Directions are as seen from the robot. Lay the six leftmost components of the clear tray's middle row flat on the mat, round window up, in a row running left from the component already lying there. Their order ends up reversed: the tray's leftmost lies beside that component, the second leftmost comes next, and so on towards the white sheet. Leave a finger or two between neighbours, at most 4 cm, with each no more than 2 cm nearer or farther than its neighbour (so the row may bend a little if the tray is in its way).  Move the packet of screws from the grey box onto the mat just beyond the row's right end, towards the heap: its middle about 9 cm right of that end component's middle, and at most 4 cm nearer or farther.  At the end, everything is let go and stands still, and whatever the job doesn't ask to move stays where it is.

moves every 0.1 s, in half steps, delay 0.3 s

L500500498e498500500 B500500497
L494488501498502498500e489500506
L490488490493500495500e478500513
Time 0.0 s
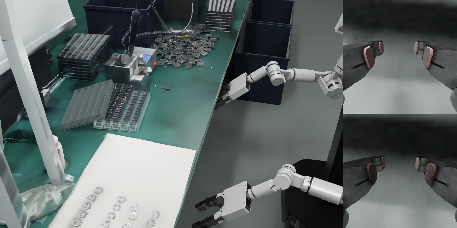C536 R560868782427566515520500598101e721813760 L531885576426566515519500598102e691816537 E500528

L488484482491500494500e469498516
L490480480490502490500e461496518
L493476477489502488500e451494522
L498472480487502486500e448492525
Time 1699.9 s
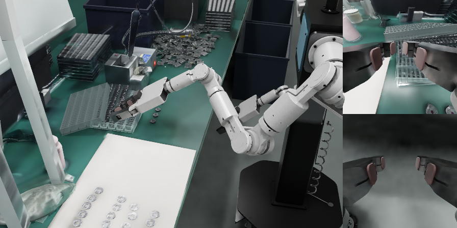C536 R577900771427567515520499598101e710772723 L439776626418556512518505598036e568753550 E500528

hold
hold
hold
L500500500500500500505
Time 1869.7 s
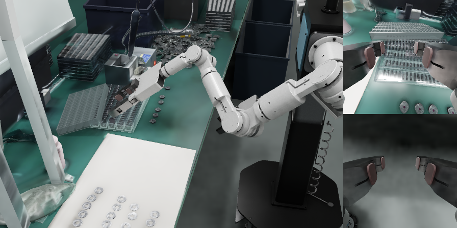C536 R576900771427567515519499598101e710772723 L439772639426567511511496599101e558737564 E500528

L501500504499500494500
L502502502499500494500e482470493
L501502504501500494500e480466494
L500500502499500494500
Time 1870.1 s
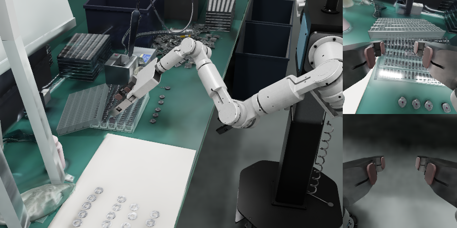C536 R576900771427567515519499598101e710772723 L439773640430571510511497599101e556731567 E500528

hold
hold
hold
hold
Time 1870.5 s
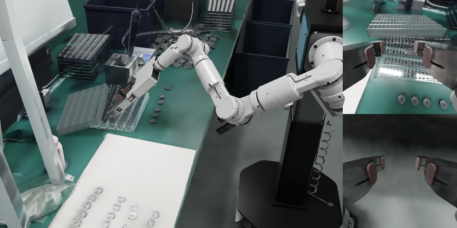C536 R576900771427567515519499598101e710772723 L440773640433574509510496599101e554727567 E500528

L497502496
L497502494
L497504494
L495504497
L497502496e494492489
L500504498e493492487
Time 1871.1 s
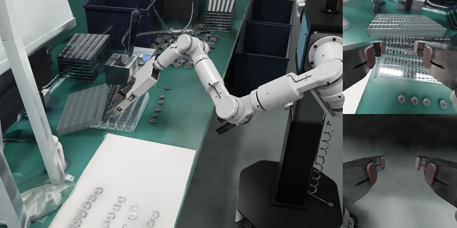C536 R576900771427567515519499598101e710772723 L439773639433574509510497599101e554727566 E500528

L498504498
L500504498
L500504498
L500504500
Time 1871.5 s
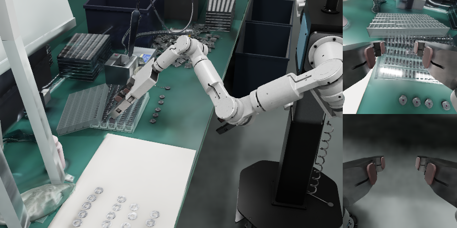C536 R576900771427567515519499598101e710772723 L439774639433574509510497599101e553726565 E500528

L500506500
L500506500
hold
L500504500
L500506500
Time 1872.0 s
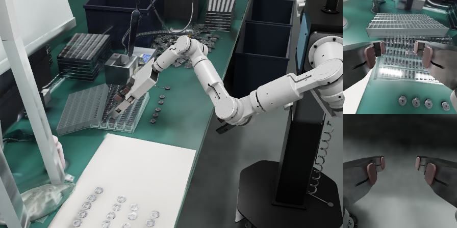C536 R576900771427567515519499598101e710772723 L439775639433574510510496599101e553726565 E500528

hold
hold
hold
hold
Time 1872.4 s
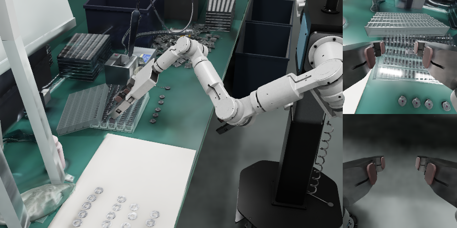C536 R576900771427567515519499598101e710772723 L439775639433574510510496599101e553727565 E500528

hold
L498498500
hold
L498498500
L496498501
L496498499
L496496499
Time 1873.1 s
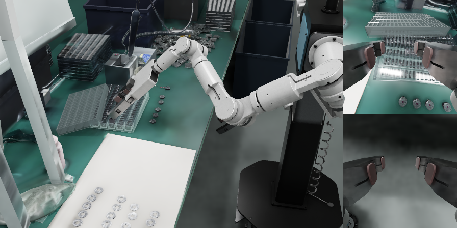C536 R576900771427567515519499598101e710772723 L439776639433574509510497599101e553726565 E500528

L496496501
L498498500
hold
hold
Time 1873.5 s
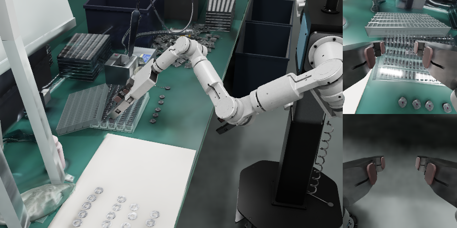C536 R576900771427567515519499598101e710772723 L438775639433574509510497599101e553726565 E500528

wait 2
L498498500
L494498503
L494498501
L496496501
L496496501
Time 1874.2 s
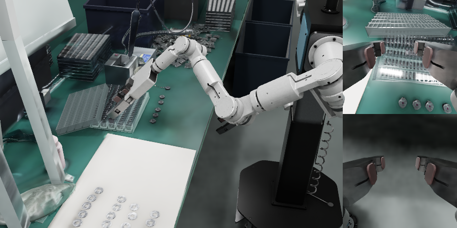C536 R576900771427567515519499598101e710772723 L437775639433574509510497599101e553725565 E500528

hold
hold
hold
hold
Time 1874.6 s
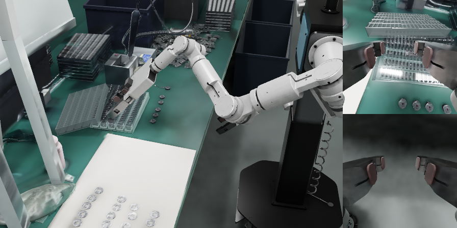C536 R576900771427567515519499598101e710772723 L437775639434574509510496599101e553725566 E500528

hold
L498498500
hold
L498496500
L498496500
L496496501
L496498501
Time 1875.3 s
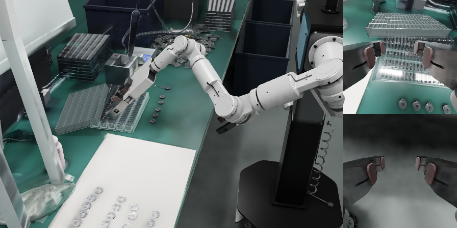C536 R576900771427567515519499598101e710772723 L436775639434574509510497599101e553724566 E500528

hold
hold
hold
hold
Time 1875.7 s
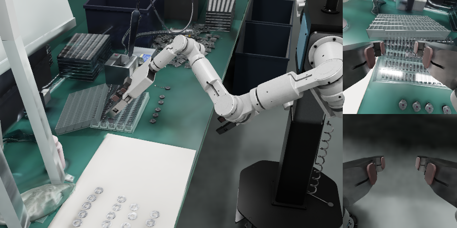C536 R576900771427567515519499598101e710772723 L436774639433574509510497599101e552724566 E500528

L502496500
L502492500
L502492500501500506500
L502492498502500512500
L503496495503500514500
L504500491501500516500
L505498495501500516500
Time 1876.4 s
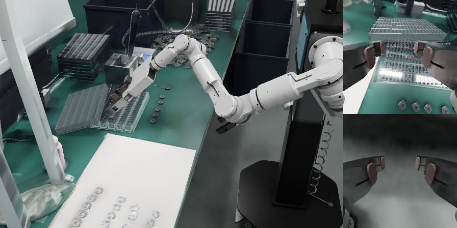C536 R576900771427567515519499598101e710772723 L435771639430571510510496599101e553726564 E500528

L505506495503500514500
L505504495503502514500e532558488
L503504495502500508500e529546502
L506510499503500504500
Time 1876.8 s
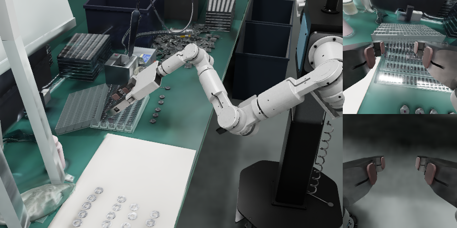C536 R576900771427567515520499598101e710772723 L436771637421561511510496599101e557736559 E500528

L504506499502500508500
L501504496
L502504498e509512504
Le507508507
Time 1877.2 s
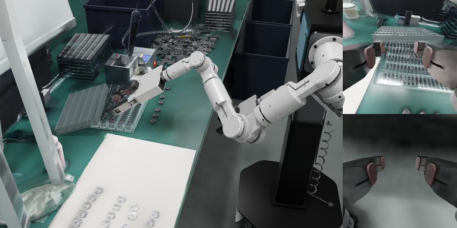C536 R576900771427567515519499598101e710772723 L436770637418556511511495599101e561742558 E500528

hold
hold
hold
hold
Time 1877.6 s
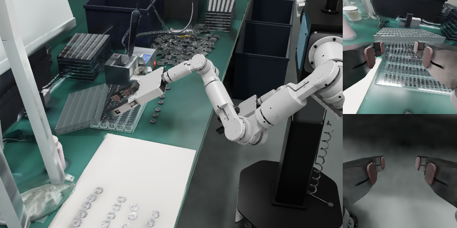C536 R576900771427567515519499598101e710772723 L436771636417555511510496599101e562744557 E500528

hold
L499502504
L499502504
L499502504
L497502505
L499502504e509508515
L498502502e511510514
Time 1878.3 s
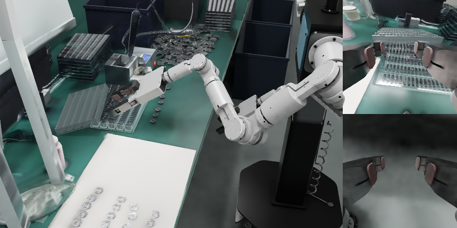C536 R576900771427567515519499598101e710772723 L436772638418556512511496599101e563745559 E500528

L499502506
L499502504
L499502504
L499502504
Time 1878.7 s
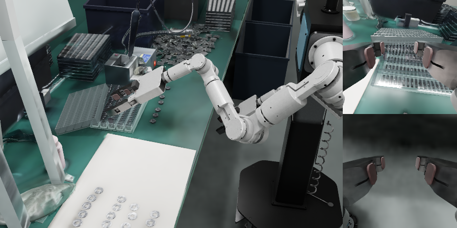C536 R576900771427567515519499598101e710772723 L436772638417555512511495599101e563745560 E500528

L501502504
L501502504
L499502504
hold
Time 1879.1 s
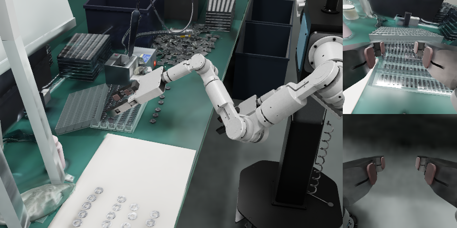C536 R576900771427567515519499598101e710772723 L436773639418556512511496599101e564745561 E500528

hold
hold
hold
L498502500
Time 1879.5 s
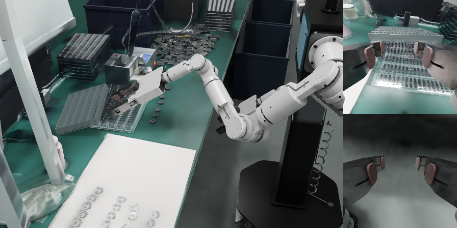C536 R576900771427567515519499598101e710772723 L436773640418556512511496599101e564745561 E500528

L494502499
L496502499
L498504498
L498504498
L498506498
L498506500
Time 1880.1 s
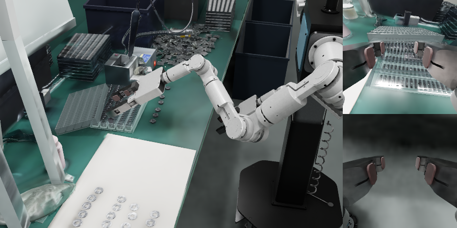C536 R576900771427567515519499598101e710772723 L435774640418556512511496599101e564745561 E500528

L500504500
L500506500
hold
L500504500
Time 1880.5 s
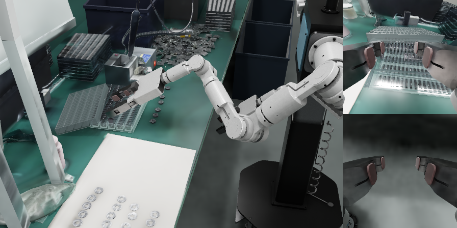C536 R576900771427567515519499598101e710772723 L435774640418556512511495599101e564745561 E500528

L500504500
L500506500
L500504498
L500504500
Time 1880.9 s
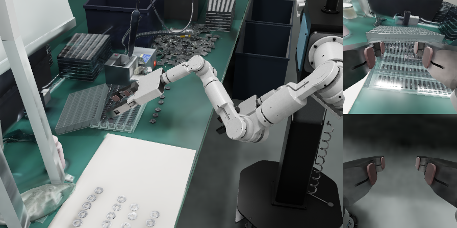C536 R576900771427567515519499598101e710772723 L435775640418556512511495599101e564746561 E500528

L500506500
hold
hold
hold
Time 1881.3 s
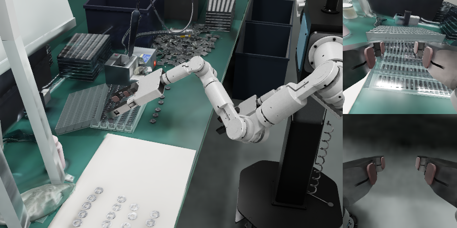C536 R576900771427567515519499598101e710772723 L435775640417555512511496599101e564746561 E500528

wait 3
L502500498
L504500497
L506500499
L506500499
L506500499
L506500497
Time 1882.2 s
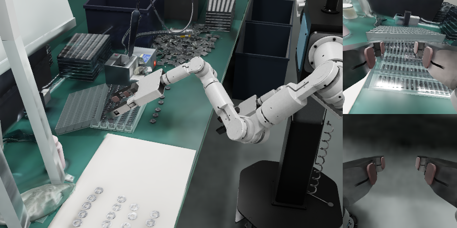C536 R576900771427567515519499598101e710772723 L435775640417555512511496599101e564746561 E500528

L506500499
L506500499
L506500499
L506500499
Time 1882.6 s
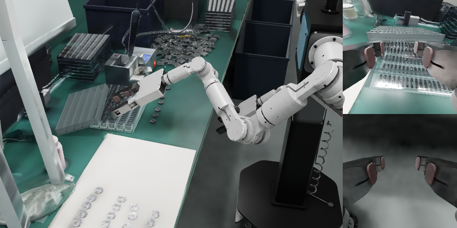C536 R576900771427567515519499598101e710772723 L436775640417555512511495599101e565747560 E500528

L504500499
hold
Le507506505
Le507506505
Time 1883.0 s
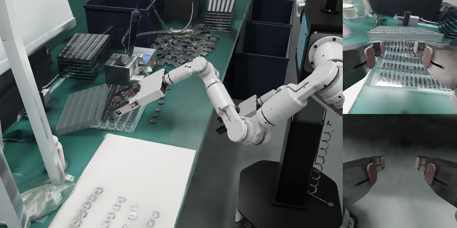C536 R576900771427567515519499598101e710772723 L437775640417555512511495599101e565748560 E500528

hold
hold
hold
L502496500
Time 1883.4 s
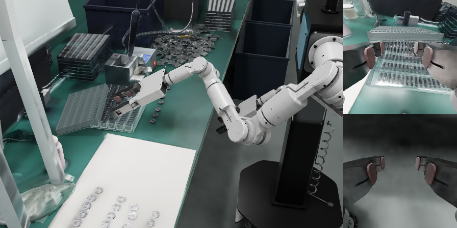C536 R576900771427567515520499598101e710772723 L437775640417555512512496599101e566748560 E500528

L502492498
L498488498
L496486501
L496484501
L498482498
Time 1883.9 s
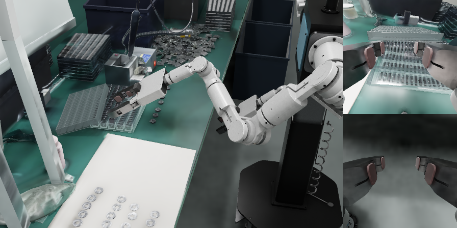C536 R576900771427567515520499598101e710772723 L438774639418555512511496599101e565748561 E500528

L504486509500500498500
L508494521499500494500
L512492528501500494500
L511494526501500494500
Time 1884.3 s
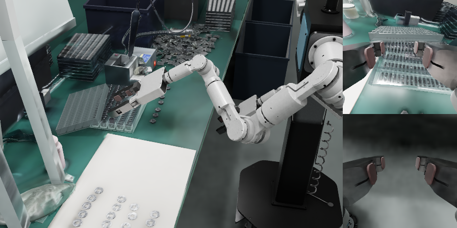C536 R576900771427567515519499598101e710772723 L438773639418556511510495599101e564746562 E500528

L511494526499500494500
L511494526499500494500e486468521
L508496521501500494500e484472513
L506492519499500496500
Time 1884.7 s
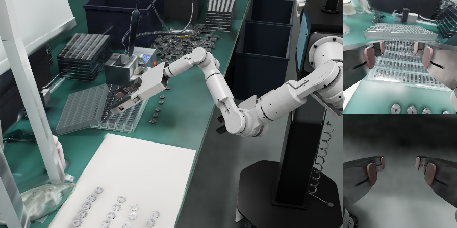C536 R576900771427567515519499598101e710772723 L441772645421561511510494599101e563742568 E500528

L511494524499498494500
L511494526501498494500
L511492526501500494500e487468517
L511496526500500492500e485462515
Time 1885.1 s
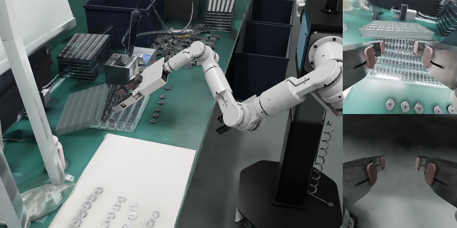C536 R576900771427567515519499598101e710772723 L443772649424565510508494599101e561737572 E500528

L509492527499500494500
L508494521
L511502516500500488500
L514512511500498478500e482436522
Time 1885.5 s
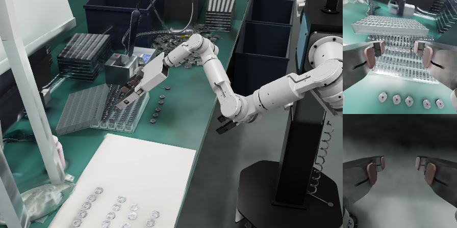C536 R576900771427567515519499598101e710772723 L446771656428569510507493599101e559728577 E500528

L510506510498498482500e479434518
L503504504498500492500
L504510501499500496500
L502510502499500496500
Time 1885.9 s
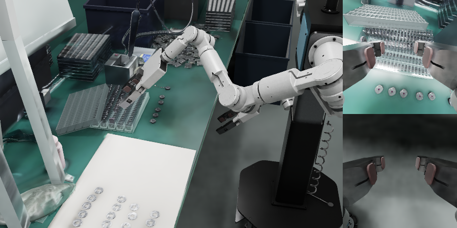C536 R576900771427567515519499598101e710772723 L449774657437577508504493600101e557722581 E500528

L502510502e493490493
L500508500e492496489
L500506500
L500508502
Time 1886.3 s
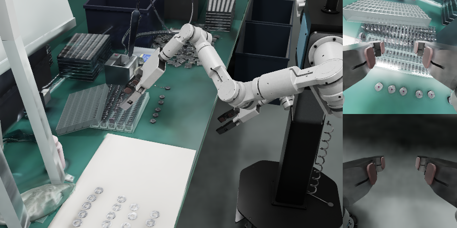C536 R576900771427567515519499598101e710772723 L449776658439579508504493600101e556718582 E500528

L505504503
L509502502
L507500503
L509502502
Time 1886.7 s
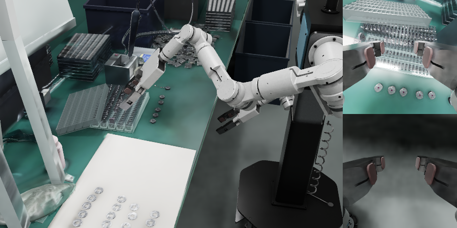C536 R576900771427567515519499598101e710772723 L449777658438578508504493600101e556718581 E500528

L509502504
L509502502
L507502503
L505502503
